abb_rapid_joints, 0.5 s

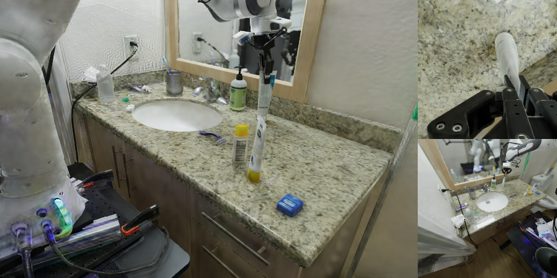R joints -11 35 8 -79 -13 122 44, 750 -91 162, 12 -12 -99, 70 71 0, 10. Camera -88 -580 388, 66 61 -45, 68 -73 2
MoveAbsJ [-11.4,35.1,8.2,-79.2,-13.3,121.7,44.0], vmax, fine, tool0;
g_MoveTo 10.3;

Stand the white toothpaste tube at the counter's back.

MoveAbsJ [-11.8,35.1,8.8,-79.3,-13.8,122.0,44.8], vmax, fine, tool0;
g_MoveTo 0.1;
